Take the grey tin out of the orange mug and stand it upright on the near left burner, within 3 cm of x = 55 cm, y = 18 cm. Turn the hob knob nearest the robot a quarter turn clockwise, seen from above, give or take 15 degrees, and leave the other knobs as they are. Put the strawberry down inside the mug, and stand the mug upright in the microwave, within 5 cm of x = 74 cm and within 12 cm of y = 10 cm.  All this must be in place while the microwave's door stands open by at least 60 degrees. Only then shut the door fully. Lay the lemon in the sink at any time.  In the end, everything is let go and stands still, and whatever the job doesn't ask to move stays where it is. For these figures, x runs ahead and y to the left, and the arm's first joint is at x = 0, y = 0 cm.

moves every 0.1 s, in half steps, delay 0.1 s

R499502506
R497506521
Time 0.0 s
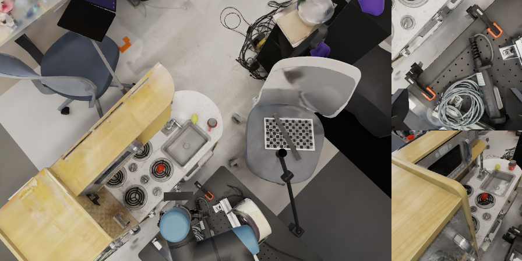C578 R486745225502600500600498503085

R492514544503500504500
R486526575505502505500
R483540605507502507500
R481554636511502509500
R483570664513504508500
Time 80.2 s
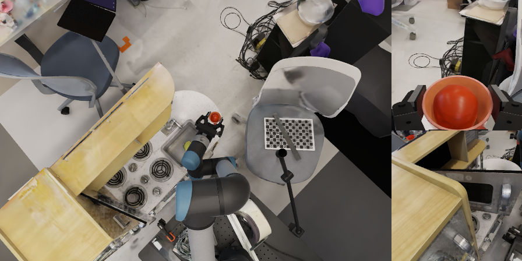C578 R522807332540544580589499455054

R501440494502484502490
R501440494502484500490
R501452496502488500490
R501452496502488500490
R501452496500488500490
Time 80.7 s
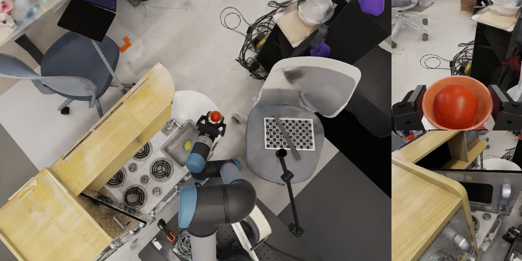C578 R522800331534544583593500463054

R501448494500488500490
R499446494500486500490
R499444492500486500490
R499444492502484500490
R501444492502484500490
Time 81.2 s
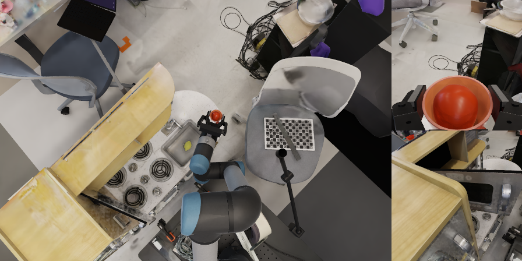C578 R522793331528544585595500469054

R501444492502484500490
R501454494500488500490
R501466496500492500490
R502478498
R502486498
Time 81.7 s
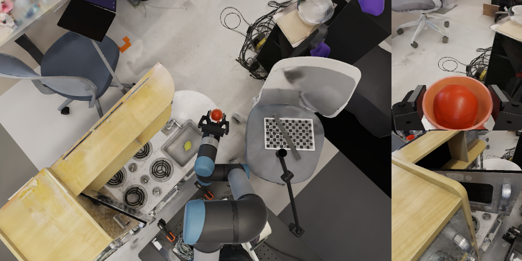C578 R522787330522544587597500476054

R500490498
R500492498
R500492500
R500494500
hold
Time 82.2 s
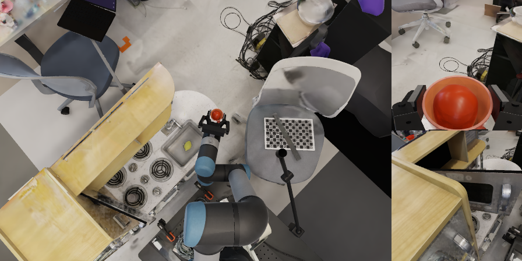C578 R522785330521544587597500476054

hold
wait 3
R469506494500492500490
R383514474500468500490
R265526436498436500490
R279526438498440500490
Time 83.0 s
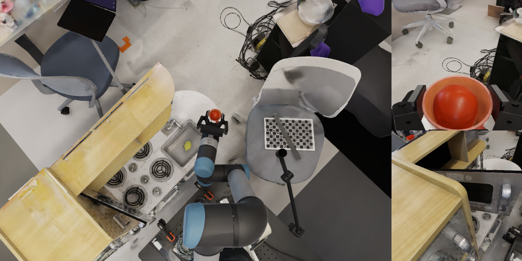C578 R517785329517544588598500481054

R185534385498414500490
R254528401498432500490
R180532337500408500490
R254526363500428500490
R317520391500444500490
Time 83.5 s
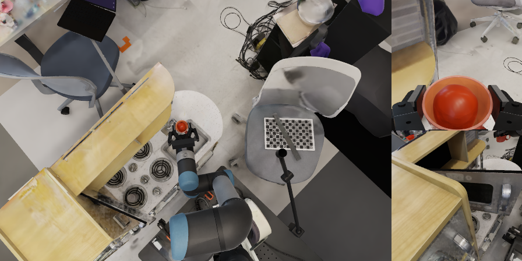C578 R476789315483545588598500519054

R275522334502428502490
R328518367500444502490
R276520299502422502490
R327516337502438502490
R319514307502432502490
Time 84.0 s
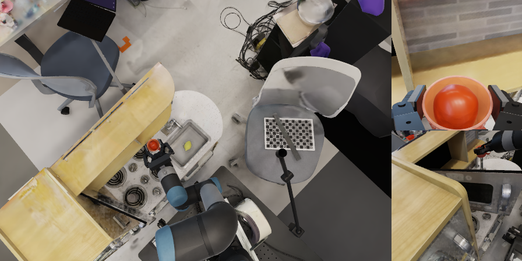C578 R445791293454544577586500552054

R352512327502442502490
R392510368502456502490
R431508411502472500490
R462506449500484500490
R482506474500492500490
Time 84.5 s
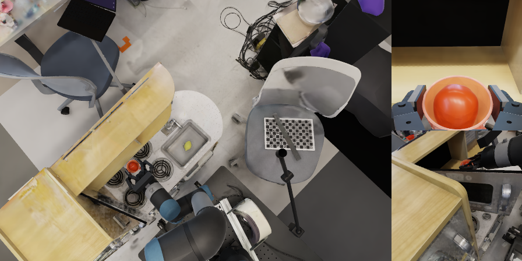C578 R425792271434542563569500572054

R492504487
R495504493
R497504494
R498504498
hold
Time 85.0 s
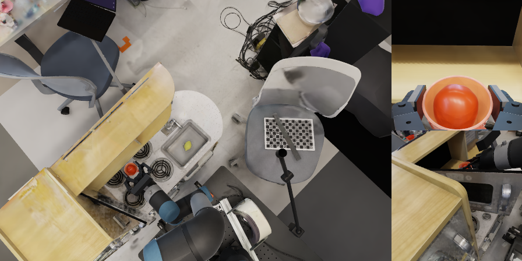C578 R423792268433542561567500574054

hold
hold
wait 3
R493498509
R484500518
R475502526
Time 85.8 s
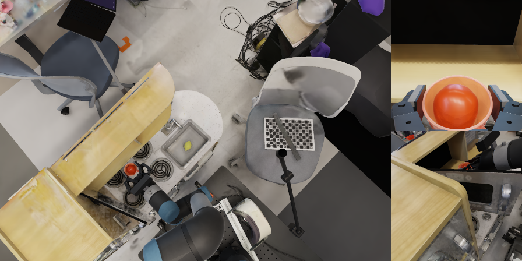C578 R423793268433542561567500574054

R470504529
R466504531
R464506531
R464506533
R464506533
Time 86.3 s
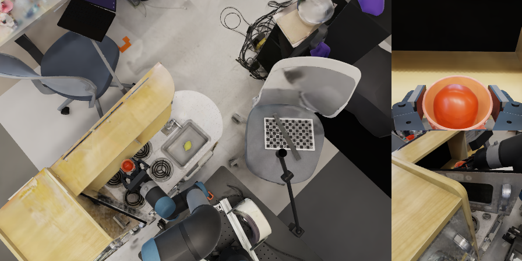C578 R419793273433542561567500574054

R464506533
R464506533
R464506533
R464506531
R462506532
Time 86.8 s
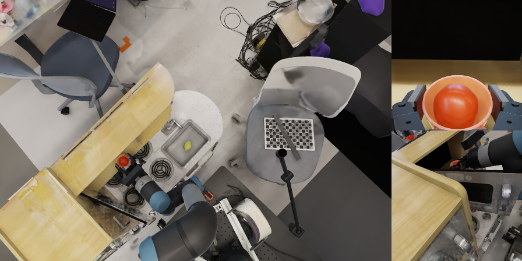C578 R413794278433542561567500574054

R462506532
R462506534
R462506534
R464506533
R464506533
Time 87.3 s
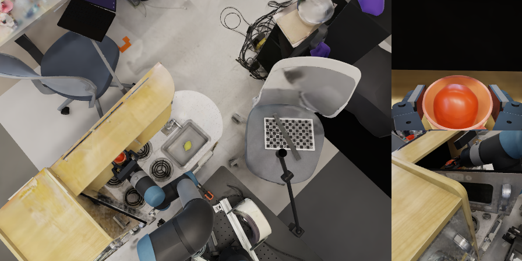C578 R408794283433542561567500574054

R468514529
R471524526
R478524519
R486520512500500500522
R491514505500500500522
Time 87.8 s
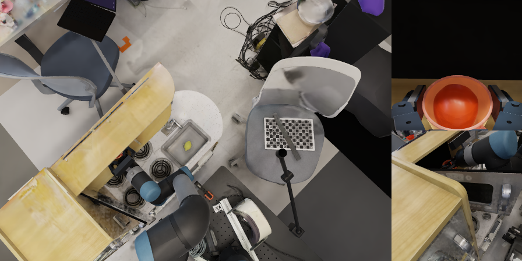C578 R403796287433542561567500574054

R494508503500500500522
R496504501500500500522
R498502500500500500522
R498502500500500500507
hold
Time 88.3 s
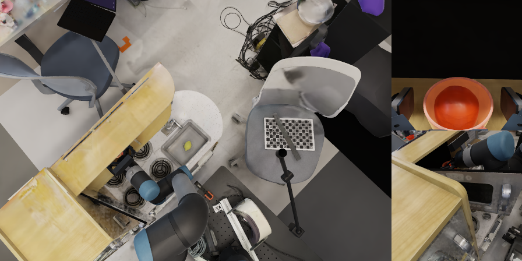C578 R402797288433542561567500574076

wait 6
R509494491500500500505
R516488484500500500505
R525484476500500500505
R529478474500500500505
R532474471
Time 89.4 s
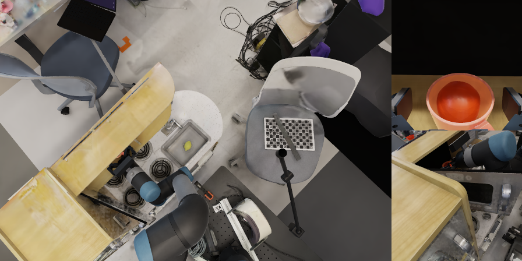C578 R404797286433542561567500574080

R534472471
R534472471
R533474473
R531470473498498498490
R529468476497498496490
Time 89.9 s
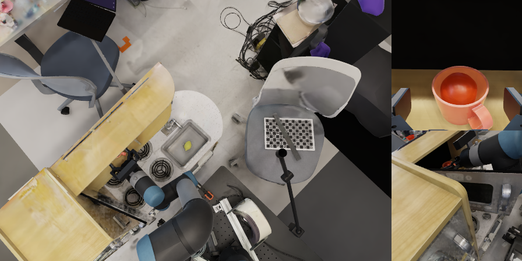C578 R408794282433543561567500574081

R529464476495498495490
R529464476495498493490
R529462476495498493500
R529462474495496493500
R529462474495496493500
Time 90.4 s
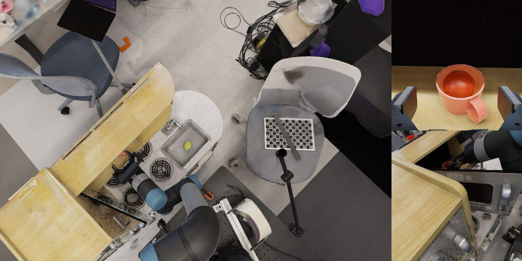C578 R412790278433546559566500575071

R527466476495496493500
R525464478495496493476
R524462481493496491476
R524460481492496489476
R522458481490496487490
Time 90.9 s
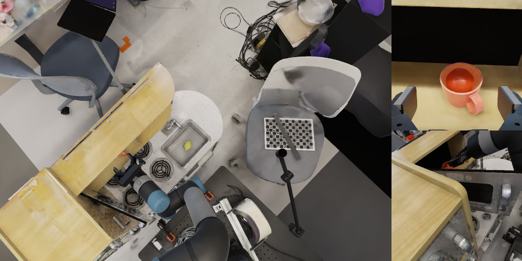C578 R416785275434550556565500576066

R522456481490496487486
R522456481490496487500
R522456481490496487500
R520458483490496489500
R520458483490496489477
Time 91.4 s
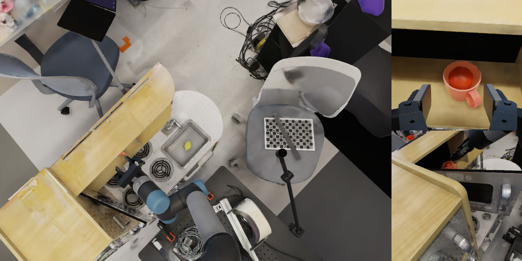C578 R419779272436557552563499578047

R518456485490494487476
R516454486490494487476
R514452488490494487490
R514450488490494487486
R514450488490496487500
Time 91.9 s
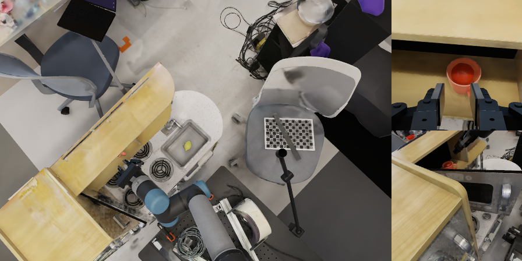C578 R421773270439564547561499579024

R514448488490496487500
R513452490492496489500
R513452490492496489476
R513450492492496489476
R513450492492494489476
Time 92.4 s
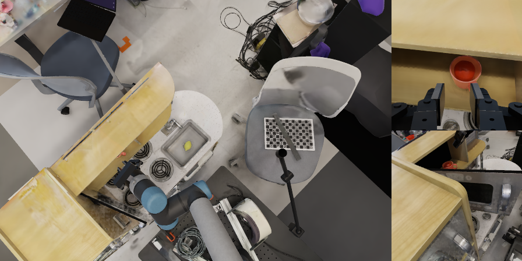C578 R422766268442570542559500581024

R513448492492494487490
R513448492490494487485
R513446490490496487500
R513446490490496487500
R513450490492496489500
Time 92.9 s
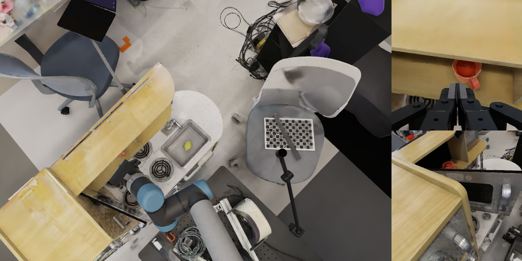C578 R424759267446575537556500583001

R509462493495496491499
R507472495497498494499
R506482497
R504488499
R502492500
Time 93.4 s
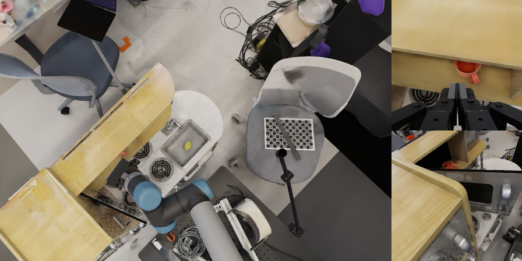C578 R425755266449579534555500583001

R502492500
R502494500
R500496500
hold
hold
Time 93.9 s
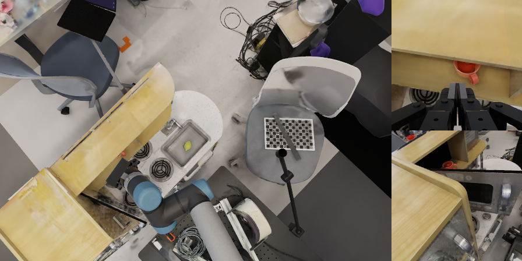C578 R425754266449579534555500583001

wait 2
R482506442500490502499
R453516311501470504499
R439530183503450506499
R447528211503454506499
R466524275503464504499
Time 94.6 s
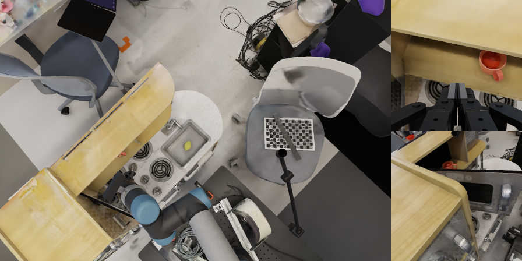C578 R421755249445578530547500588001

R483524307501468504499
R492518372500480502499
R496514412500486502499
R499510448500492500499
R500506472
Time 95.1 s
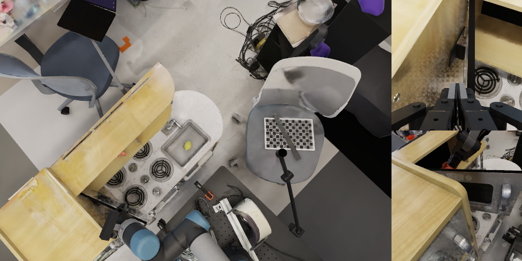C578 R417758222440577522533500594001

R500504484
R501504492
R501504494
R502504498
hold
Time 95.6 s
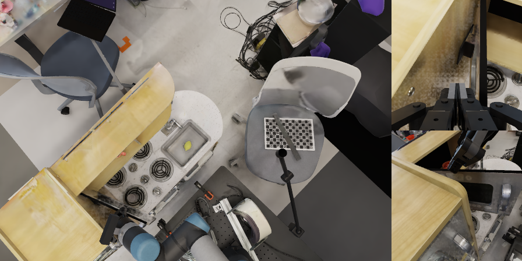C578 R417758219439577521532500595001

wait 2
R501510504
R501522504
R501534506
R501544508
R501548508
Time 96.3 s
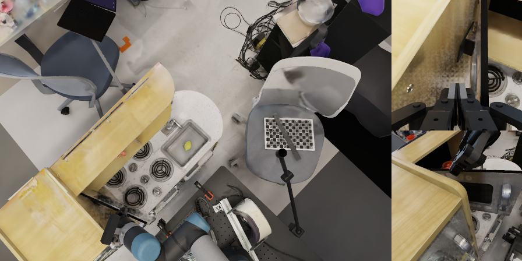C578 R418760219439577521532500595001

R501550508
R501552508
R501546506
R504536518500504502499
R506526527500506502499
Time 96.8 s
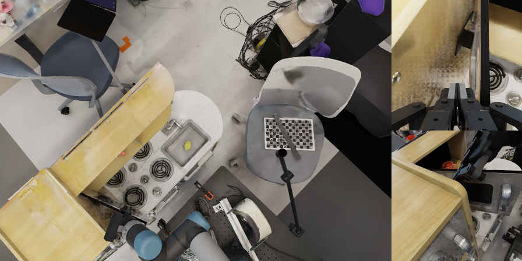C578 R418767220439577521532500595001

R509518537500508502499
R510514543500510502499
R511512547500512502499
R513510549500512502499
R513510551500512502499
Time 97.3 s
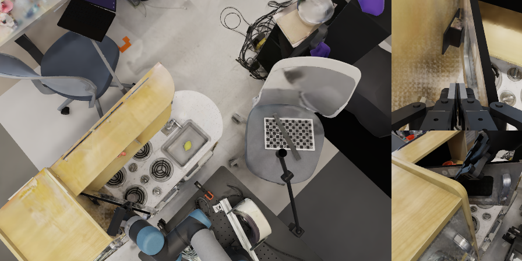C578 R419769225439576524536500593001

R512510545500512502499
R508508545500512502499
R505508548500512502499
R501508550500512502499
R499506553500514502499
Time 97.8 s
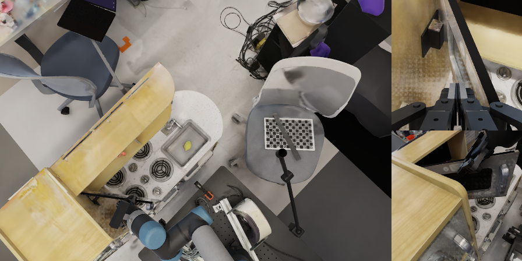C578 R421770231440575528541500591001

R498506555500514502499
R498504555500514502499
R498504555500514502499
R497502549500512502499
R493502549500512502499
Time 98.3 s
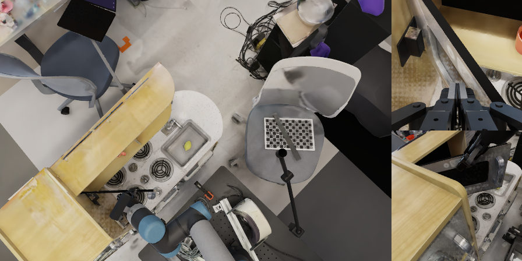C578 R420771238441574532548500588001

R491504550502512502499
R487504550502514502499
R485504553502514502499
R483504553502514502499
R481504551502514502499
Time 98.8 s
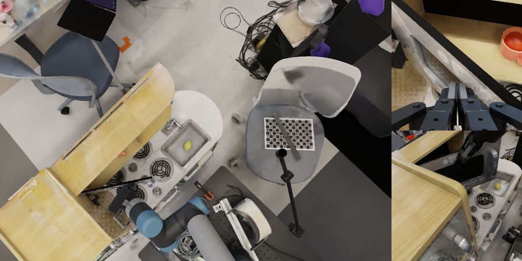C578 R419772245443574536553500585001

R481504551502514502499
R482502545500512502499
R480502543500512502499
R476504542500512502499
R472504542503512504499
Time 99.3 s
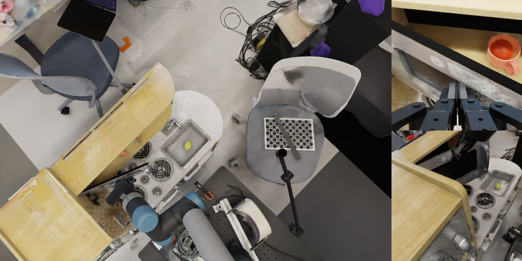C578 R417772252445573540559500581001

R470504543503514504499
R468504543503514504499
R468504543502514502499
R468504543502514502499
R471504538502512502499
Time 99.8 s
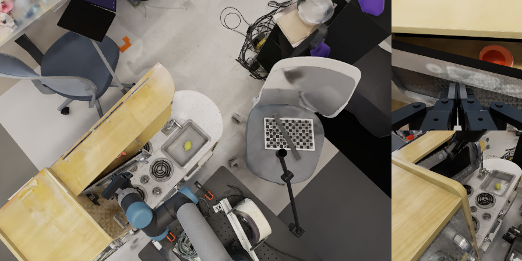C578 R413773258447572545565500576001

R474504532502510502499
R477504525500508502499
R482502519
R486502514
R490502512
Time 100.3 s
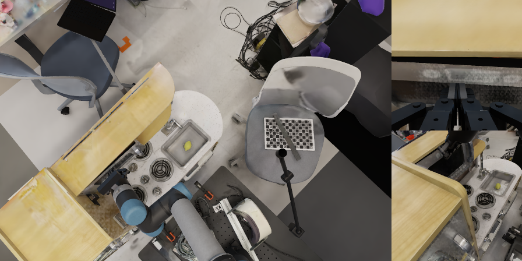C578 R409773262448571548568500573001

R491502509
R493502507
R493502505
R502496498497500496540
R510490488495500495540
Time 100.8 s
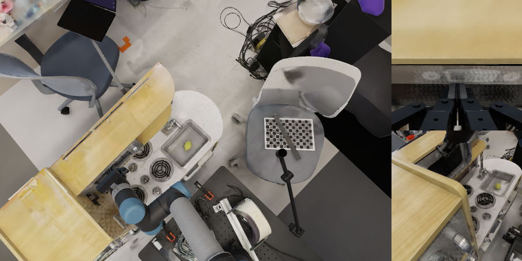C578 R409773263448571548569500573001

R518484481493500491540
R523478477490500489540
R523480479493500491532
R525478476493500491540
R525476476493500491540
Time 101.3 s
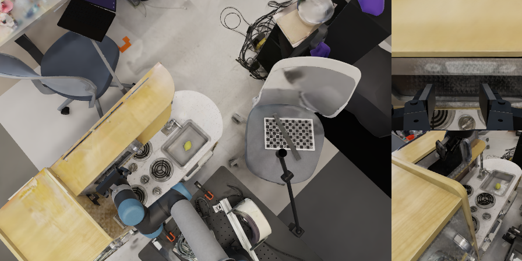C578 R411771261451574546569500572041

R529476474490500489540
R530474471490500489540
R525478476491500491533
R518484483493500493519
R511488490
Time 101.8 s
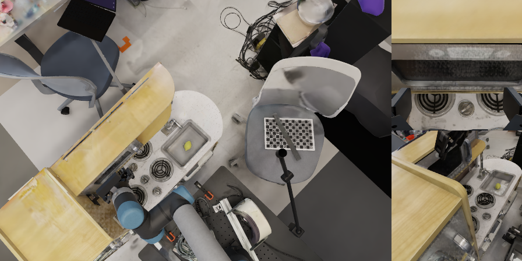C578 R415767257455579542569500572081

R506492497
R502494502
R500494502
R501496504
R501496504
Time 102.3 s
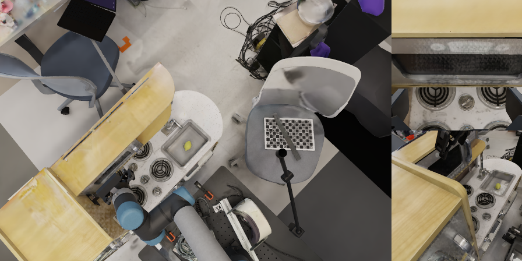C578 R416767256457580541569500573085

R500496502
hold
hold
hold
hold
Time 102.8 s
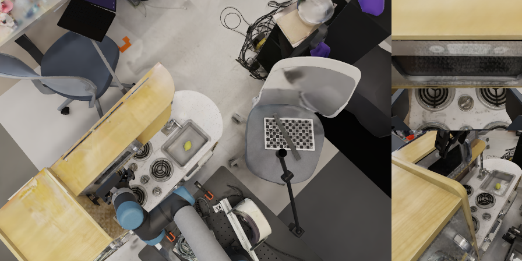C578 R416766256457580541569500572085

hold
hold
hold
hold
hold
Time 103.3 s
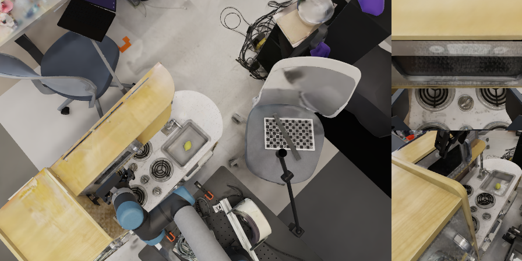C578 R416766256457580541569500572085

hold
hold
hold
hold
hold
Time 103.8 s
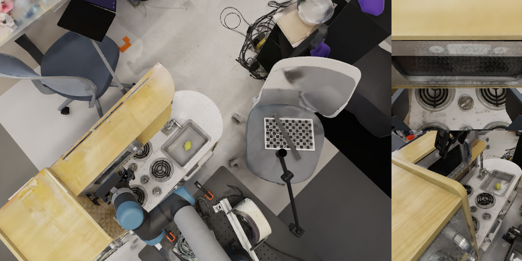C578 R416766256457580541569500572085

done
